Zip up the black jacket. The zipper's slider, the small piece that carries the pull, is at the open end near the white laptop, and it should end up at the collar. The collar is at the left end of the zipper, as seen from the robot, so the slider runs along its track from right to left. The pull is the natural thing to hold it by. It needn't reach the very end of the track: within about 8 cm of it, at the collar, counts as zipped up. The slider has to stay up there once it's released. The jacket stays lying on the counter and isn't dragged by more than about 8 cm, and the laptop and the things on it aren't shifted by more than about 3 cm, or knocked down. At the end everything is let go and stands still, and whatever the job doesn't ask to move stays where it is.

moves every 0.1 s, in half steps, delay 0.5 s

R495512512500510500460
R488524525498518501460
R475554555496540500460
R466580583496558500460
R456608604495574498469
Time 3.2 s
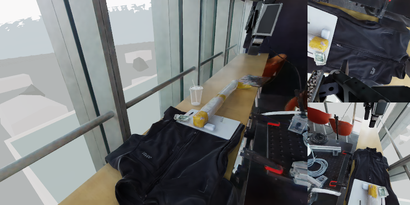C525 R563521359489599510464505407088e676423307

R448624613494582497479
R441634612492586498488
R437638610492588498500
R439644604490588499500
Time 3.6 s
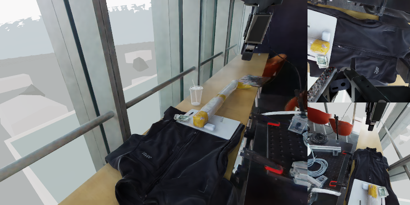C525 R562525362489599509453503412061e672422309

R438646600490588499500
R442652593491588500500
R445654592491590500500
R450660587491590500500
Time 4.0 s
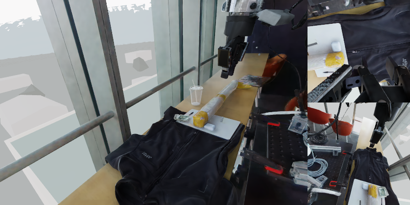C525 R557544379494599510418500442034e650421322

R453662585493590499500
R456662579493586499500
R458662569495584498500
R461650558495578498500
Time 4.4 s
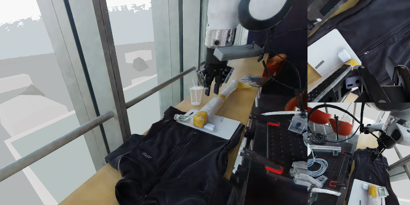C525 R551563390497600507402499478034e633426338

R464636547496572500500
R469602535496554500500
R474574528498540501500
R481540520498526501500
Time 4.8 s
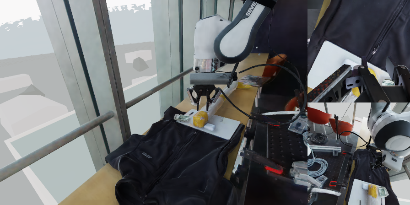C525 R546588402500600503404499529034e615440355

R485516515500516500500
R490504510500508500500
R494498506
hold
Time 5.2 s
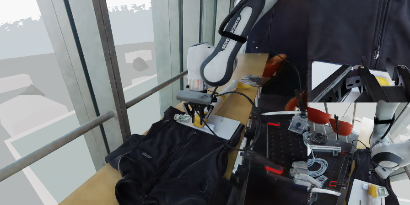C525 R543605406501600500416500554034e606452362

hold
hold
hold
hold
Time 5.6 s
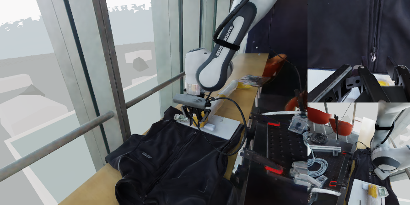C525 R541608408500600500419500559034e603456364

hold
hold
hold
hold
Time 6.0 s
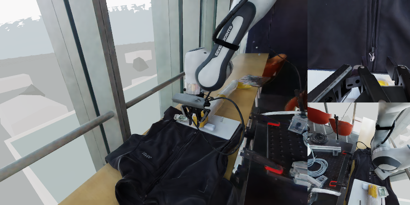C525 R541608409500600500420500561034e603456363

hold
R500514500
R499530498
R499550498
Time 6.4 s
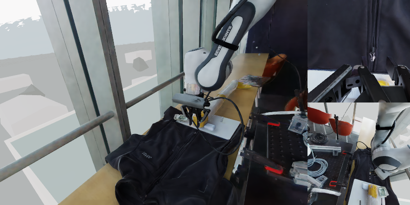C525 R541608408501600500421501561034e602457363

R496566500
R493570504
R491568505
R490552508
R489538508505500504500
R489520508505500504500
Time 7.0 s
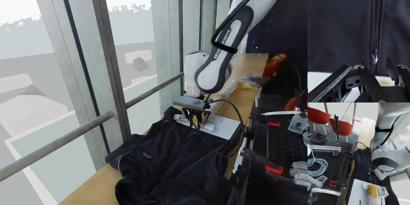C525 R542613408502600498421503561034e601460364

R489508506503500505500
R491500505
R493498504
R493498504
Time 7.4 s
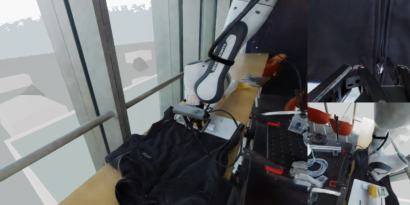C525 R542622407502600498421503561034e598466366

R495500503
hold
hold
hold
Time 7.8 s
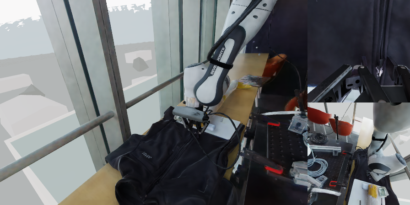C525 R542623408502600499421502561034e597467366

R503500496
R503498496
R503498496
R503498496
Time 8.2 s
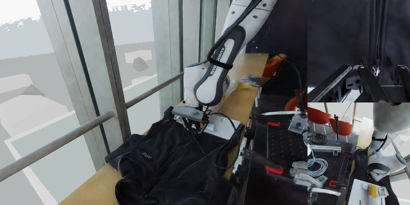C525 R541623409501600500421501561034e597467366

R502498499
R502496499
hold
hold
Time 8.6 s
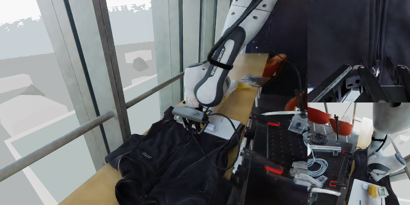C525 R541623408500600500421500561034e597468366

R500496500500500500466
R499496498500500500466
R499496498500500500470
R499496498500500500480
R501496497500500500489
R501498497500500500490
R501498497500500500491
R501498497499500498491
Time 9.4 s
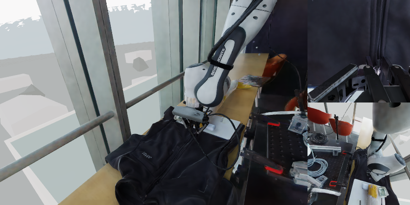C525 R541623408500600500421500561012e597468366

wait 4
R497500490
R491500484
R476500465
R464500451
R452500433
R442502423
R439504417
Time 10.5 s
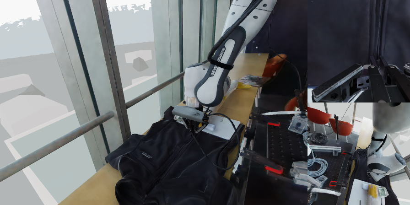C525 R540623408500600500421500561010e597467366

R437504418
R439508422501504497491
R440510424502504495491
R441512425502506495491
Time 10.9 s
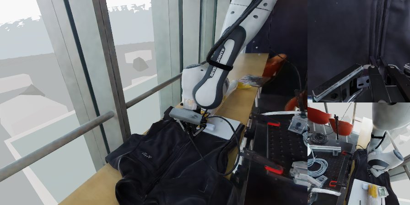C525 R534623400499600500420499560010e595467362

R439516426502506495491
R439518426503506496491
R437518427503504496491
R436518428503504496491
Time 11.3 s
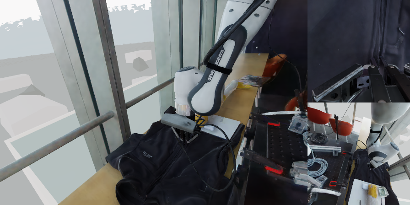C525 R525622387498600499419499559010e591468355

R431516428503504496491
R429516429503506496491
R428516428504506495491
R427516428504506495491
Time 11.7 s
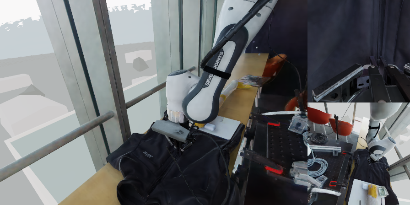C525 R517622376499600499420500559010e587469350

R427516428505504497491
R425516429504504498491
R425516429504504498491
R424516432505504497491
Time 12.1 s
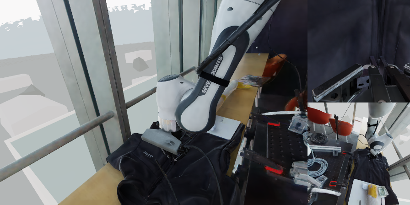C525 R508622363499600498420500559010e584472342

R422518433506504499491
R425518438506504499491
R431520444506504499491
R443520463504504500491
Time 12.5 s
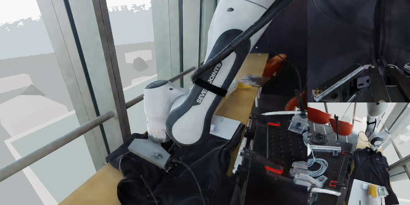C525 R499622351500600498420501559010e581476336

R453520476504504500491
R467520493504504500491
R474518503505504502491
R478518510505504502491
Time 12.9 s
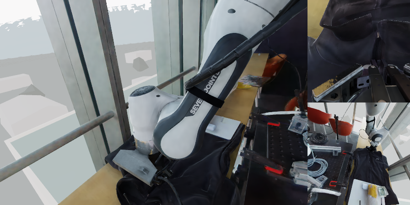C525 R491622339501600498420502559010e579480330

R481516511505504502491
R481516511505504502491
R481516511505504502491
R481514511505504502491
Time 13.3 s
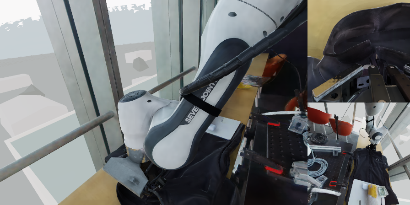C525 R487623335501600498420502559010e578483328

R481510508
R483504507
R489498504
R492494502
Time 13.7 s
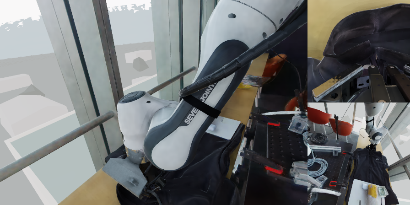C525 R487623335501600498420502560010e577484327

R498494501
R501496502
R501496502
R503496501
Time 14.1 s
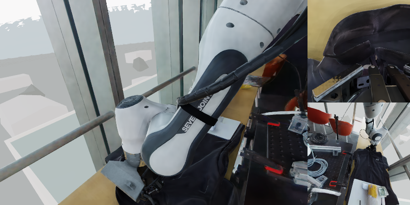C525 R485625336501600500421501561009e577487327

R503496501
R503496501
R503496501
R503496501
R503496501
R503496501
R503496501500500500525
R503496501500500500525
R503496501500500500524
R507502496499498498515
R511508492499498498505
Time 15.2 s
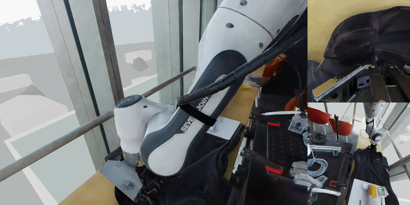C525 R484625336500600500421500561009e577487327

R512512493
R510510492
R506506494
R500502496
